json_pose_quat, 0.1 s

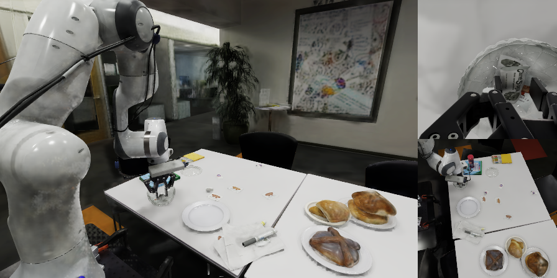R 433 178 33, 0 0 -100, -90 44 0, 40. Camera -99 -463 534, 78 55 -29, 57 -82 -3
{"arm": {"position": [0.433, 0.178, 0.033], "rotation": [0.001, -0.531, 0.848, -0.002], "gripper": 0.040}}

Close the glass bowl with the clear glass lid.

{"arm": {"position": [0.439, 0.180, 0.078], "rotation": [0.001, -0.523, 0.852, -0.001]}}
